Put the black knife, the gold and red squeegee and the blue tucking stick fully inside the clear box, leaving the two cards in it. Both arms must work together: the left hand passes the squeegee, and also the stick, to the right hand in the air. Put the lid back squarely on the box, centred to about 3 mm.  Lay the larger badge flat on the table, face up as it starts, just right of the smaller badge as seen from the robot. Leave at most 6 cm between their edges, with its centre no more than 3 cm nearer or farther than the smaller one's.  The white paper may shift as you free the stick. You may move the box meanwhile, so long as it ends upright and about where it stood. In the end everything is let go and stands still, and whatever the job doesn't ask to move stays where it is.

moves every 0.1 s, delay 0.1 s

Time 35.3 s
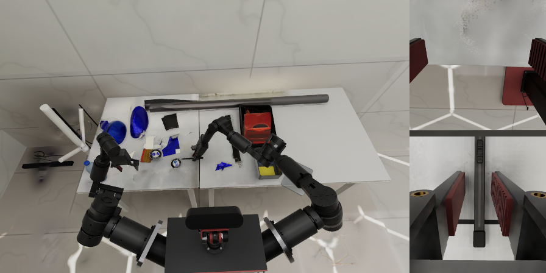C557 R475823417465594500499500600025e572736370 L384790382500600504600499505087e358764341

R500500501500500500490
R500500500500500500492
R501500500500500500493
R501500500500500500494
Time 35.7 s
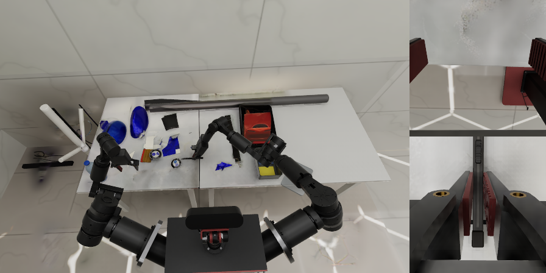C557 R475822417465594500499499600010e572736370 L384790382500600504600499505087e358764341

R500500500500500500495
R500500500500500500495
R500487500500500500504
R500475500
R519468498500493500500
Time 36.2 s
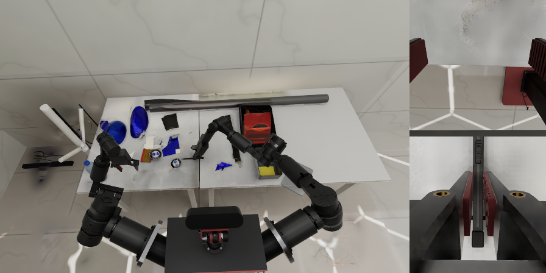C557 R476822417466594500500500600009e572735370 L384790382500600504600499505087e358764341

R538466495501485501500
R546466496501484502500
R550468497500485501500
R548467496500484501500
